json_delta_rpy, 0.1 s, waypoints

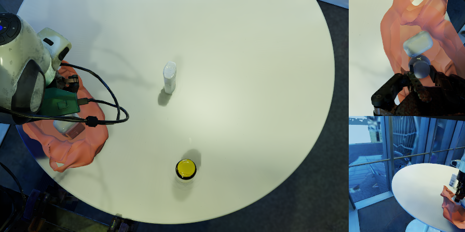R 444 119 105, -1 0 -100, -52 85 0, 39. Camera 260 -244 1025, 25 9 -96, 35 -94 0

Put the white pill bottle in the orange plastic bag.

{"arm": {"position": {"x": 9.1, "y": 1.4, "z": -5.2}, "rotation": {"roll": 0.3, "pitch": -0.6, "yaw": -0.4}, "grip": 0.00}}
